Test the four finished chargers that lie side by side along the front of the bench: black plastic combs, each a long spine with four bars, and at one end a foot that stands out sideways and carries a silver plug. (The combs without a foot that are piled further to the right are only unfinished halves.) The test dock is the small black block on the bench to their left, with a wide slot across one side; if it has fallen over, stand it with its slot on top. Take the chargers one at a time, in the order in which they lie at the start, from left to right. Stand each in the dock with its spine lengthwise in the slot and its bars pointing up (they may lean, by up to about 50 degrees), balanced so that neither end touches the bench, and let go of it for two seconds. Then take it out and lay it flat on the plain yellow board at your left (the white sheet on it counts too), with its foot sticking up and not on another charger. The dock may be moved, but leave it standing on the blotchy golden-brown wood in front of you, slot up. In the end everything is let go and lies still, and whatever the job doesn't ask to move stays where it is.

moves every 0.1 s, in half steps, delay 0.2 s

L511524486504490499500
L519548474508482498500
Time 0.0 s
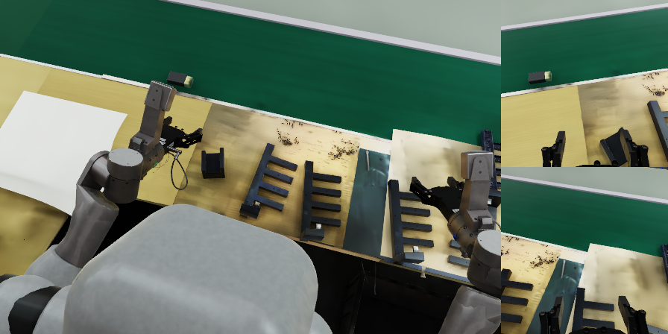C563 R600710352497557582600500503070e572701230 L464711387531558576592502461070e405699271

L527554465501488496500
L525556466501486496500
L524556468508480498500
L533572457505480496500
L526556467501488498500
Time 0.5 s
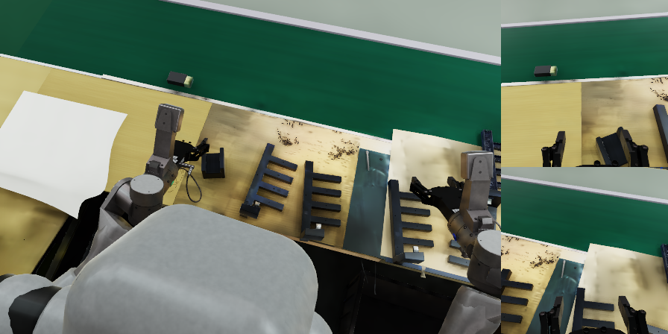C563 R600710352497557582600500503070e572701230 L467720383520551584597503476070e410701263

L524554468501488498500
L520552469506482498500
L529564462501484498500
L525552470502486499500
L513530482502492499500e509502502
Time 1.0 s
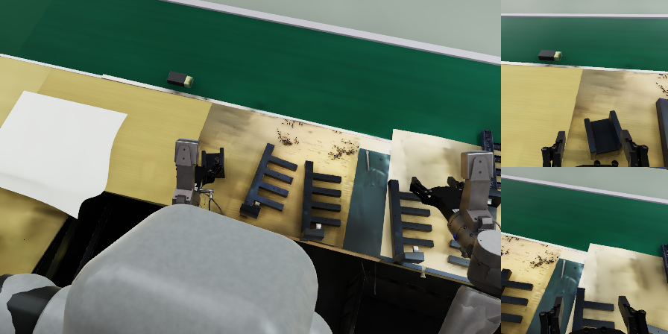C563 R600710352497557582600500503070e572701230 L472733375508546588600501491070e419702254

L512526484502494499500e502502506
L509522489502494501500
L514524485502494499500
L512518490502494499500
L510518491500496500500e501504512
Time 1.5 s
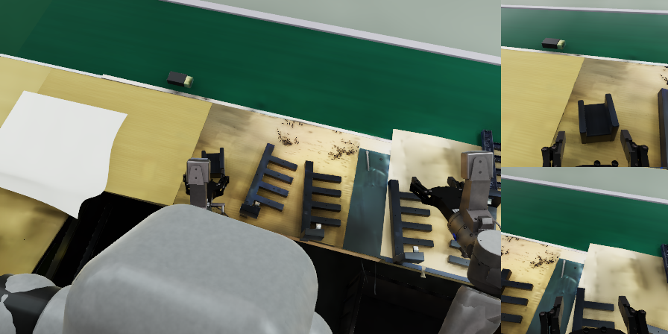C563 R600710352497557582600500503070e572701230 L475740371500544590600501499070e423703253

L508514491502496499500e496504516
L507512494502496501500
L506514492
L507512494502496499500
L505506496
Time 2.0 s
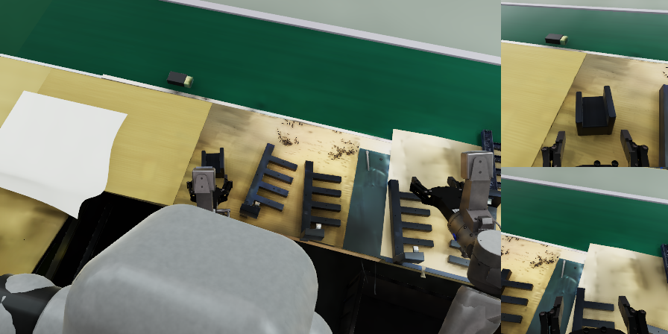C563 R600710352497557582600500503070e572701230 L477744369496542591600501504070e424703254

L506504498e495502512
Le491502511
hold
hold
hold
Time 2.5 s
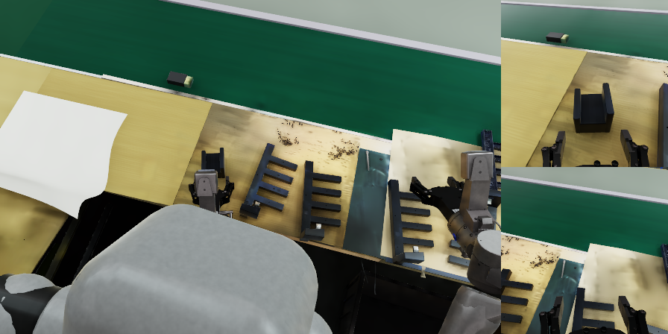C563 R600710352497557582600500503070e572700230 L478745368495542591600500505070e425704255

R478510504498490499461 L499516525499500502500
R458518506494480500461 L500532550497500503500
R468516505494486500474 L498522542
R464516506495482497492 L497516538e499504540
R445524510493474498500 L496522545e499504546
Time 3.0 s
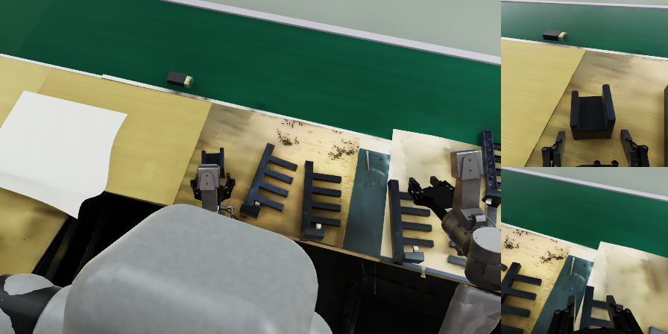C563 R595713353491559580599501511036e574700230 L478748374495543590600502505070e426705259

R454522507493478498500 L495514539
R453520510493478498500 L498510528
R443524510493472496500 L497510526
R453520510495478497500 L498508521
R455520509494478495500 L499502511e491500519
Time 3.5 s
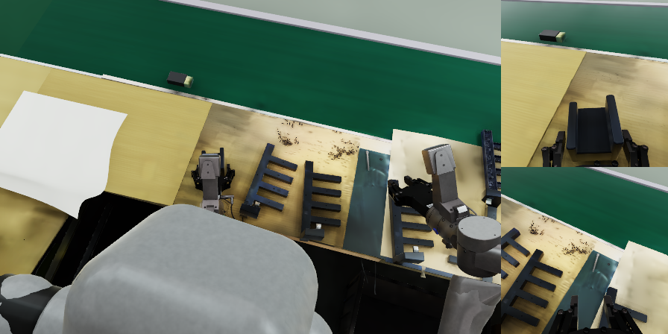C563 R583718355476564573595500530032e580697232 L477753382495543590600502505070e427705267

R443524510493472496500 Le488498516
R455518509493478496500
R457520508494478495500 L500500500501502502477
R443524510494472493500 L498500501500500500477
R454520507494478495500 L498500501500500500486
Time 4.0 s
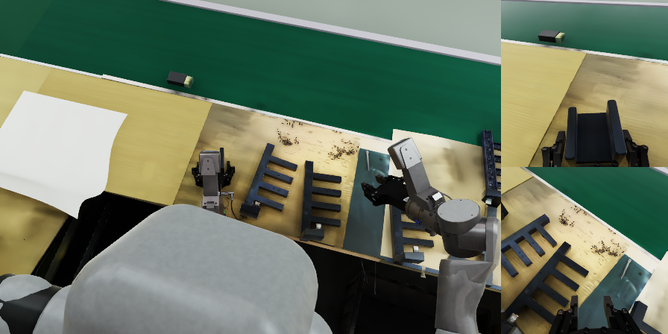C563 R570724356464569563587500549032e585695237 L477753384495543590600502505066e427705270

R455518511494478495500 L500500500500500500489
R445526512494472493500 L500500500500500500489
R453518510496478495500 L500500500500500500489e491498511
R455518511496478495500 L501484502500508500490e474496510
R443524510494472493500 L502468501501516502490
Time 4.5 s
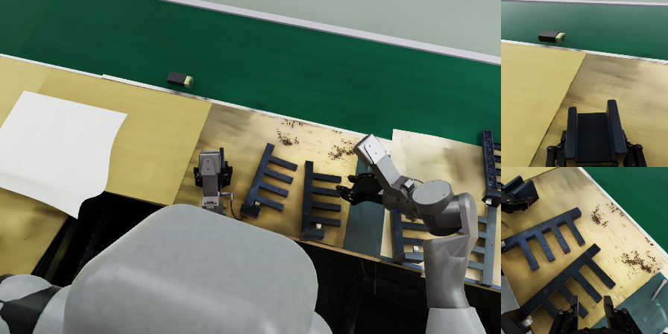C563 R557730358454573550574500567032e589693246 L477753384495543590600502505059e426705270

R451518510496478495500 L502468501500512500490
R450516513498478494500e511484545 L504482501499520498490
R441524511496472493500e508480556 L507490502501532498490
R463516509496480495500 L496494501502522501490
R466512512499484496500 L498496501502522501490
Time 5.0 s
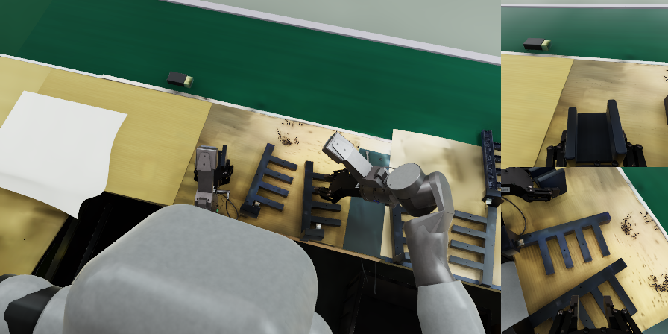C563 R544736360449577537558500582032e590691256 L479749384509544590599502489059e417703272

R457518510498480494500 L511496501499532498490
R448518509498478494500e498482549 L503496503500538500490
R457514510498480494500e501478548 L501494504502538499490
R473510508498484494500 L500492506502538499490
R477506507499490496500 L502494506502538499490
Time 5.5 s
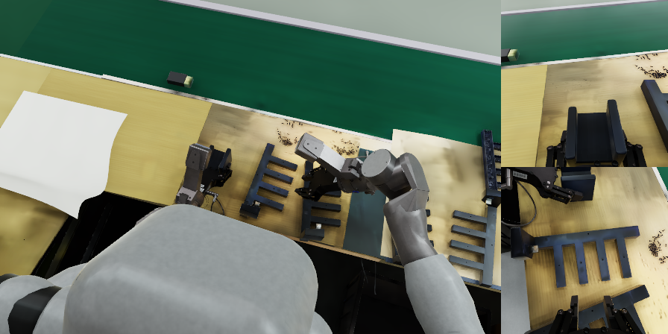C563 R533740361447581526542499591032e588688266 L481749384534544583592501462059e403698275

R481506506499492498500 L500496506502536501490
R484506503499492498500 L499498504501538502490
R488504503e509484518 L502498506500538500490
R488502503499496498500e511482518 L498496509502536499490
R501502504 L500498508502536499490
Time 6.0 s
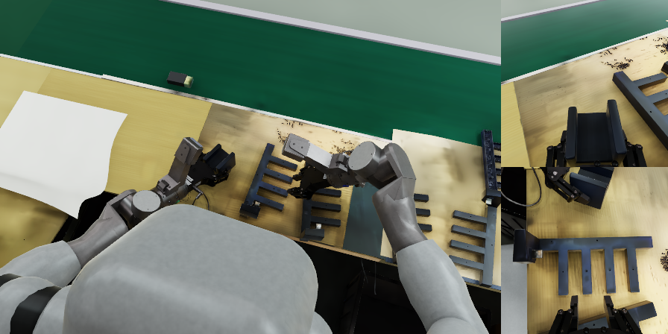C563 R528742362446582520535499594032e587686272 L483749383562543566573500432059e392690283

R501500504 L500498508502536499490
R498500501500498500500 L501498510502538501490
R496502501 L501498510501538502490
R496500501e509488508 L500496513500536500490
Re512486507 L501496512502536499490
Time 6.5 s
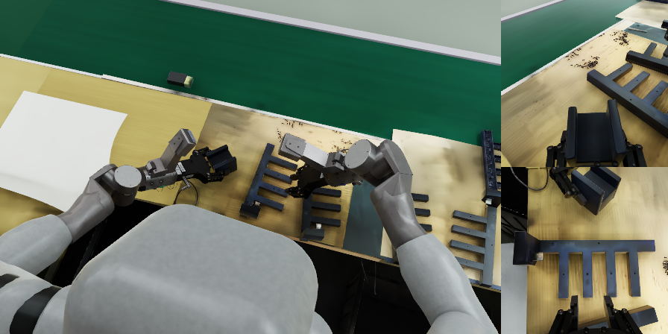C563 R527743363447583519533499594032e589683274 L485749383581543540544500410059e391685293

R506500500 L503504510502532499490
R504500501 L503508512502530499490
L503520510500518500490
L501526512500506500490
L501518504500502500514
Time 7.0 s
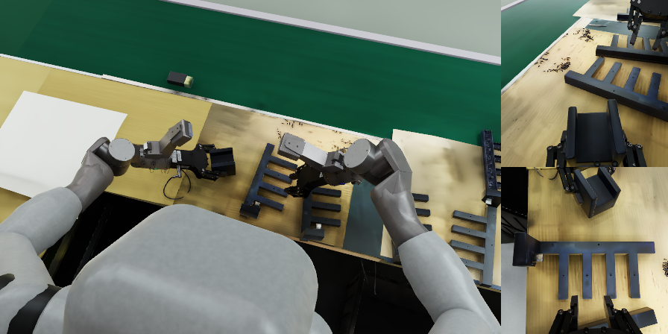C563 R527743363447583519532499595032e590682275 L486750383589543514515500401059e398685305

Re507490504 L501504504502500499511
Re507490504 L499500502502500499509
hold
hold
hold
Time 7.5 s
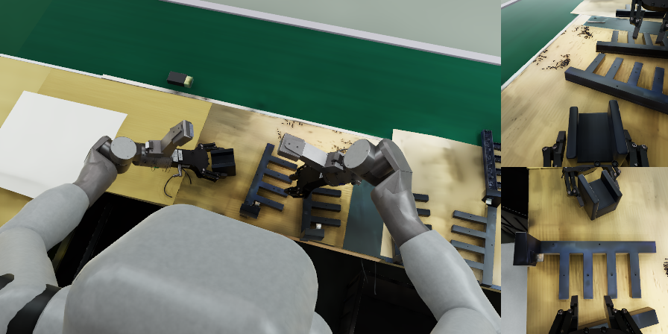C563 R527743363447583519532499595032e590681276 L486753384590542512513500401069e402685307

hold
hold
hold
L472488498
L446474493
L446478495
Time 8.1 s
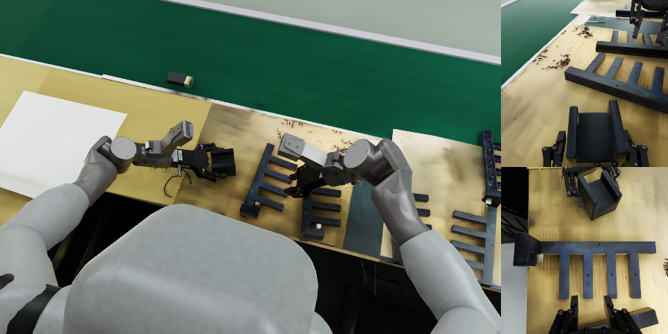C563 R527743363447583519532499595032e591681276 L485753384590542512513500401069e401685307

L451476496498492501500
L444468495498484501500
L436466496501482502500
L462480492501492502500
Re507490504 L471484494500486500500
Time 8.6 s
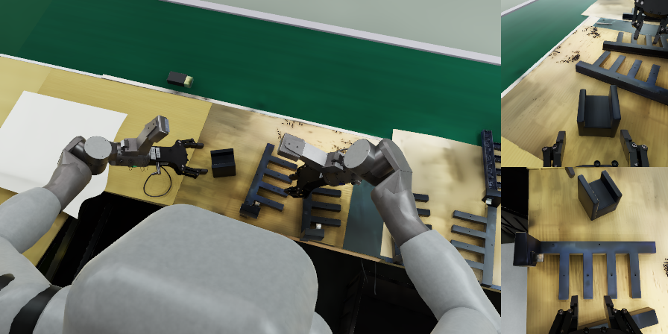C563 R527743363447583519532499595032e591681276 L471746384589542519521500402069e390680301

Re508488506 L471478500500476500500
L468480497499478502500
L483486492499488502500
L486490496500490500462
L485488498500488500462e486492479
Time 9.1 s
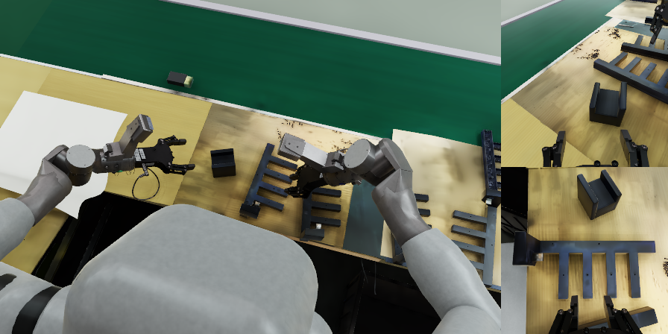C563 R527743363447583519532499595032e592680276 L463741384584543533537500407069e381674294

L485490498500488500474
L489490499500490500493
L489492499498492501500
L489490499500492500500
L489490499501492502500
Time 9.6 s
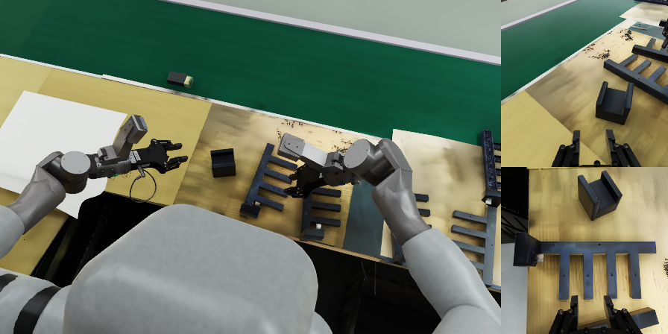C563 R527743363447583519532499595032e592679276 L460738384580543541546500411032e377672289

L493494498501494502500
L498496499
hold
hold
hold
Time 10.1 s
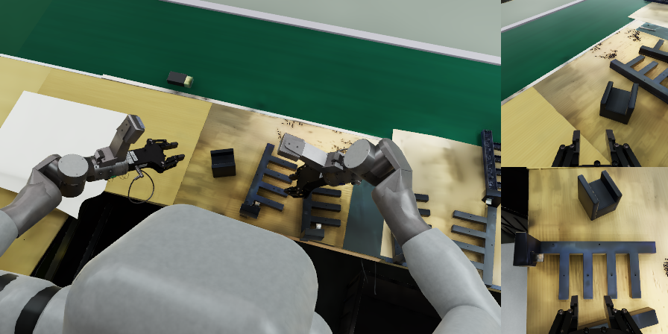C563 R527743363447583519532499595032e591680276 L458737384578544545550500414032e375669288

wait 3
R483524505 L486490502498490501500
R468550511 L474482503498478501500
R470540503 L483488499500486500500
R473538500496498501500 L482486495498484501500
R471544506 L465474502498470501500
R468544505 L460468499501466502500
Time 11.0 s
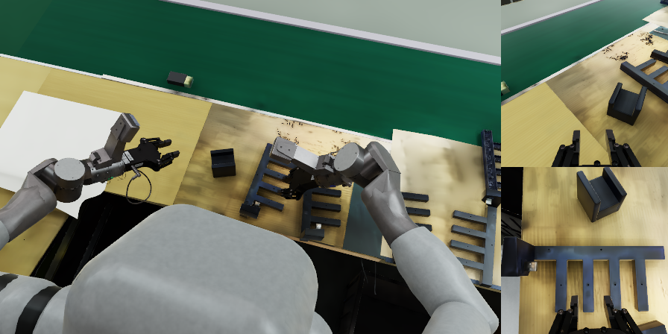C563 R523750364447583519532499595032e587682278 L454734385572544554560500420032e373665285

R473534502 L461472495499468502500
R485520498498500501475 L462472497498468501500
R491508496498500501475 L462470499498466501500
R495502497500500500485 L464472498498468501500
R495502497500500500493 L468470499498470501500
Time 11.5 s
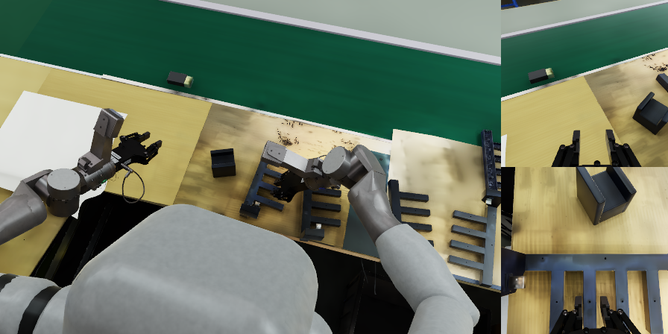C563 R518757366447583518532500595018e582683281 L442726387550545574583500444032e368654283

R495472497500500500493 L473476500498474501500
R497442497498498501493 L479478498500480500500
R499444502 L485486500500486500500
R497442511500490492490 L487488500500488500500
R488436508497478482490 L484486501500486500500
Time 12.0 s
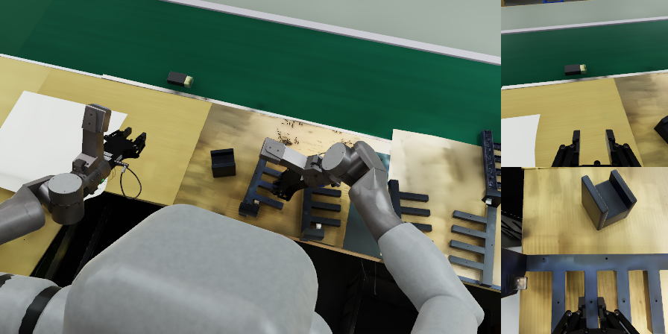C563 R517751365447583517531501595014e583682282 L434720387531546583594500466032e366647283

R484444515500482487490 L490488501500490500500
R484462515500480485490 L494492502500494500500e500506494
R488476508498474478490 L492494500500492500500
R477464515501470475490 L492492500499492498500
R477464515501468475490e465430564 L494494500499494498500
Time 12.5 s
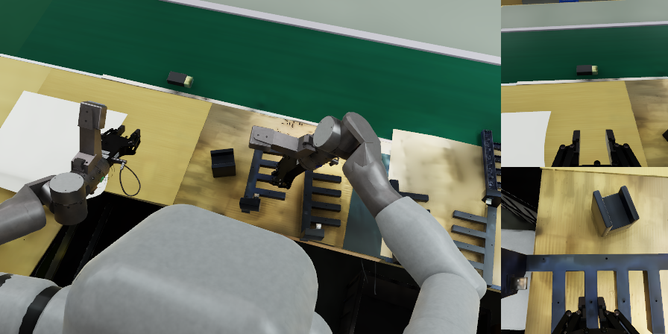C563 R516740366458591505513501599014e581672292 L430718388521547586597500476032e366647283

R477466515501468475490e462424561 L494494502500494500500
R485466519505468474490 L496496501
R482466516505468474490 L498496501
R481468514505470474490 L498496501502498499500
R477470515507470475490e450436535 L500498500
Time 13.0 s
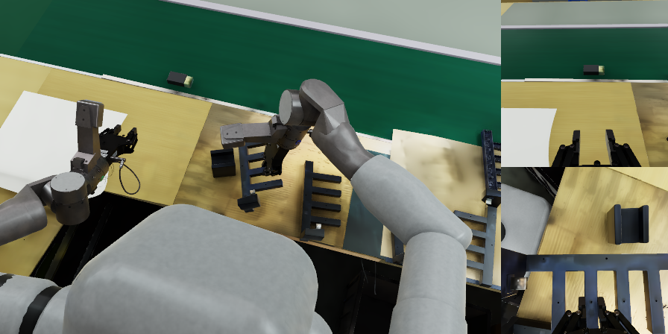C563 R512734368477597497488500599014e572659305 L429717388518547586598500480032e366647283

R479470514508468477490e451434531
R486472517511468474490
R483474513511470474490
R478478511512468476490
R481478514514468477490
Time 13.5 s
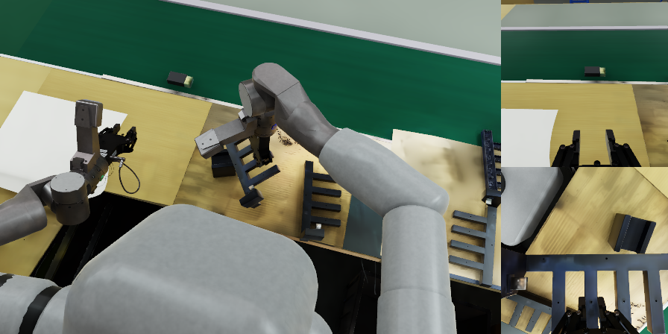C563 R507727371501600500459500591014e559645312 L428716388518546587598500480032e366647283

R483480513514468477490
R480482510515468479490e462456505
R478484509517468478490e473486502
R483484513519468478490
R470494505514470485490
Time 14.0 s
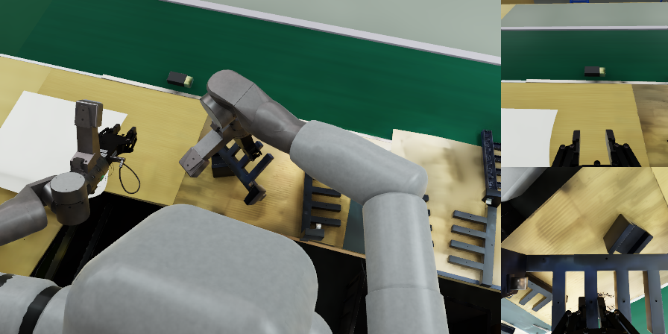C563 R504723375518597514438500578014e551639314 L428716388518546587598499480032e366647283

R471496502516470483490
R474498503516470483490
R474500503516468483490
R474502503518470484490
R473504502519470486490
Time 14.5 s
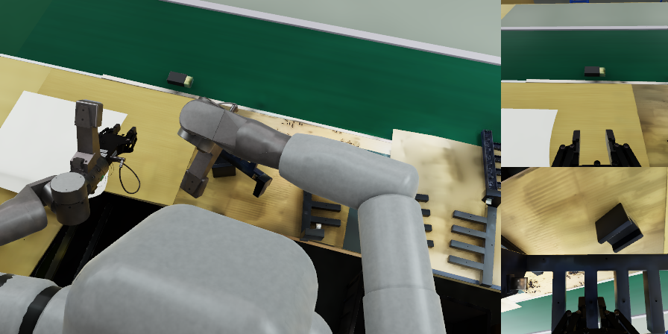C563 R500720379525589537418499558014e549641313 L428716388518546587598499480032e366647283

R473508502519470488490
R476506505522468489490
R479506506522468491490
R482504509523470493490
R484504509523470493490e509488502
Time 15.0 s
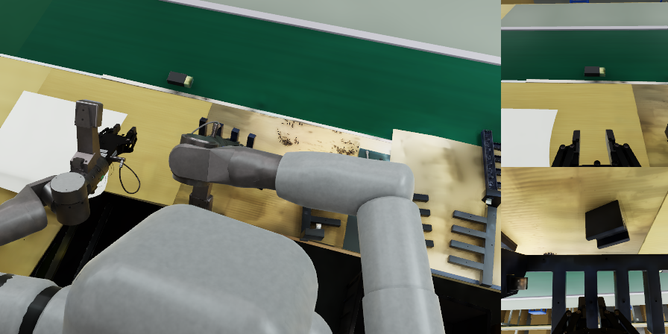C563 R493720381521577560406500533014e550643313 L428716388518546587598499480032e366647283

R483506507524470495490e511492501
R486504508524472495490
R487504506520476496490
R491504505516480497490
R493504504513484500490e522524496
